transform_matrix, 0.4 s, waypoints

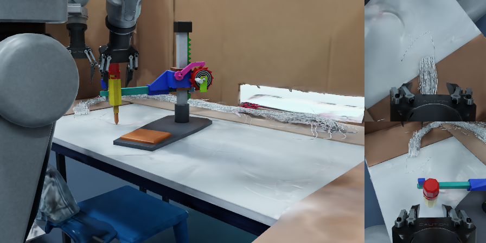R 323 108 131, 26 48 -84, 89 -46 2, 49. L 414 428 97, -11 -17 -98, -83 56 0, 74. Camera -270 -672 272, 71 66 -24, 68 -73 1
right matrix: 0.377 0.888 0.262 0.323 0.750 -0.459 0.477 0.108 0.544 0.017 -0.839 0.131; gripper: 0.049
left matrix: -0.548 -0.829 -0.114 0.414 -0.811 0.559 -0.169 0.428 0.204 0.000 -0.979 0.097; gripper: 0.074

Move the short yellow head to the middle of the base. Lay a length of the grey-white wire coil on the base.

right matrix: 0.366 0.893 0.263 0.333 0.750 -0.450 0.485 0.129 0.552 0.020 -0.834 0.095; gripper: 0.050
left matrix: -0.512 -0.852 -0.107 0.409 -0.834 0.524 -0.173 0.418 0.204 0.001 -0.979 0.047; gripper: 0.075
